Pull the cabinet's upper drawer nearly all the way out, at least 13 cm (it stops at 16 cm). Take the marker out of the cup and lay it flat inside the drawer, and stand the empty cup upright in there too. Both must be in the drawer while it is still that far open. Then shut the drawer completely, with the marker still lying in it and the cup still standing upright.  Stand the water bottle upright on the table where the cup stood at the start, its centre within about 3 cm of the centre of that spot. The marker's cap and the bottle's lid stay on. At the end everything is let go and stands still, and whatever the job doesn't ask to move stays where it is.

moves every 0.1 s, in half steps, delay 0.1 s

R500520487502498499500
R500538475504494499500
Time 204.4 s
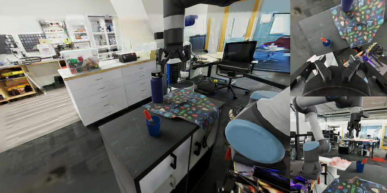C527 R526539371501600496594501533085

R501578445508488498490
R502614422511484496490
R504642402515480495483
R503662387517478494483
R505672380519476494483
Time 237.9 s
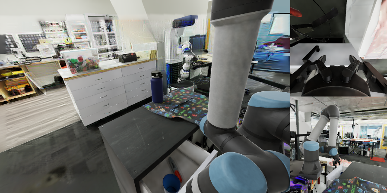C527 R520632300480595525421500439085

R442498574
R438498579
R434498581
R434498583
R436498580
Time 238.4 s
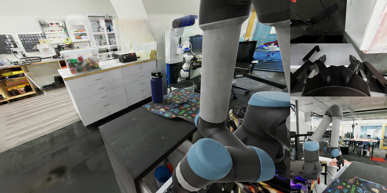C527 R512632311481595525421500439085

R439498577
R445498569
R450498560
R457498550
R465500541
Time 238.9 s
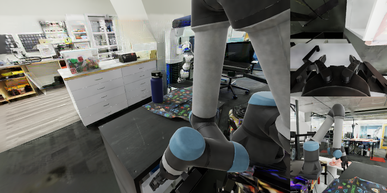C527 R505632321481595525421500439085

R473500532
R478500524
R485498518
R487498513
R490498509
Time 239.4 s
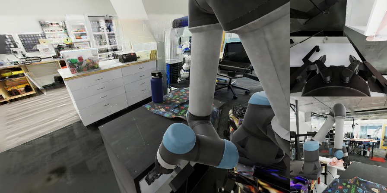C527 R501632325480595525421500439085

R492498507
R494498506
R495498504
R495498504
R497498503
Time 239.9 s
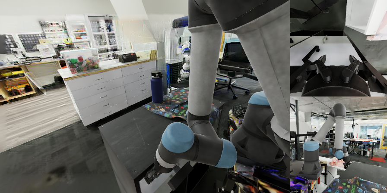C527 R500633326481595525421500439085

R497498503
hold
R497498503
R495498504
R495498504
R500500500
hold
R502498499
R503498497
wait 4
R508478491
R514458485
R524414475
R531378467
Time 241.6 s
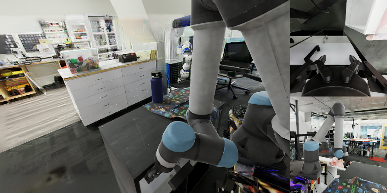C527 R500630326480595526420500439085

R538348488497504497500
R539328510495506497500
R536332560492510496500
R531340601490514495500
R526354639489518493500
